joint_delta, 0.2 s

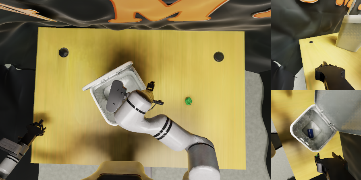R joints -65 -69 30 -54 -71 -104 -205, 379 -113 362, 14 -18 -97, 96 -22 18, 64. L joints 15 -112 24 80 106 100 -92, 232 424 112, 75 -31 -59, -39 -92 -1, 0. Camera 351 -59 1134, 5 0 -100, 2 -100 0

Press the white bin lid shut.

R399620513468508503393501
